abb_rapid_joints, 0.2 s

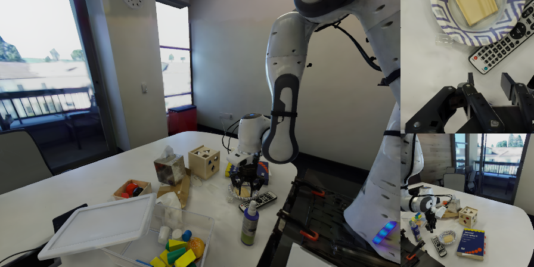R joints -5 31 -2 -152 -28 181 -92, 373 -6 105, -2 0 -100, -92 -38 1, 43. Camera 171 536 603, 59 -72 -37, -78 -63 -2
MoveAbsJ [-5.0,30.6,-2.5,-151.7,-28.4,181.3,-92.2], vmax, fine, tool0;
g_MoveTo 42.8;

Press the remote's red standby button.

MoveAbsJ [-5.4,32.7,-2.8,-149.8,-29.1,182.4,-93.5], vmax, fine, tool0;
g_MoveTo 42.5;
